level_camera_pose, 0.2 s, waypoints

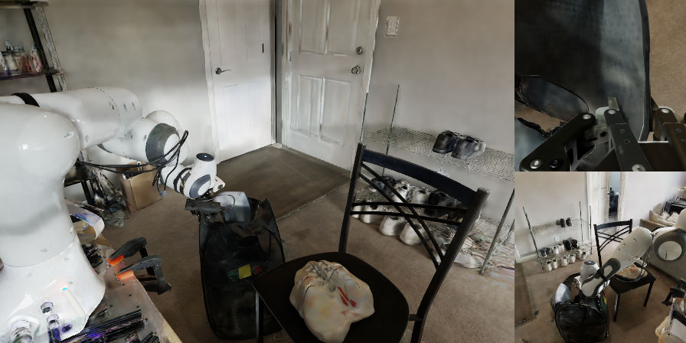R -266 781 1121, -16 97 20, -99 -16 -3, 28. Camera 567, -1 44 90, 100 3 0
R434695530484597520401484497028

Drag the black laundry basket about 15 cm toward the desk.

R433695530484597520401484497000
